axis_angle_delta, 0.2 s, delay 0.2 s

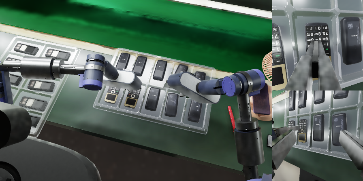R 512 -205 150, 37 49 -79, 5 -86 -51, 65. L 539 -30 44, 33 -26 -91, -8 -97 25, 0. Camera -110 -233 1040, 54 15 -83, 27 -96 0

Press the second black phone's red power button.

right position: 0.0 0.0 0.0; gripper: 6.4
left position: -1.1 2.8 5.3; rotation: 0.95 0.28 0.12 0.4; gripper: 5.7
